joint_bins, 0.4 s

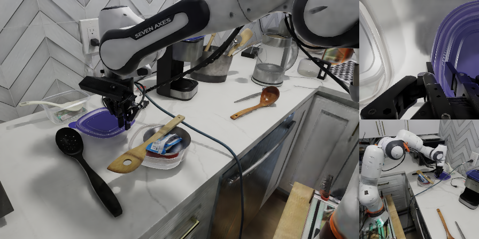R joints 1 23 7 -96 -2 120 89, 656 82 38, -1 1 -100, 99 16 -1, 21. Camera 159 509 468, 47 -70 -53, -81 -58 6

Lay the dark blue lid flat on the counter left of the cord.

128 130 128 126 128 132 128 0
